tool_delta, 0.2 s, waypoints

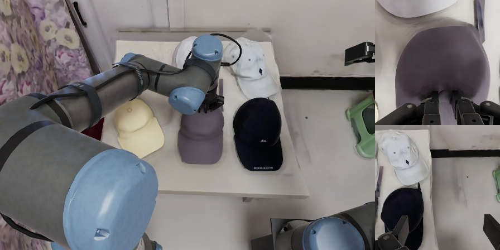R 404 482 399, 2 89 45, 100 -1 -3, 88. L 45 800 452, 0 100 0, 100 0 -9, 17. Camera 902, -1 90 45, 100 1 0

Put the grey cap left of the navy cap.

L500500512500500500527
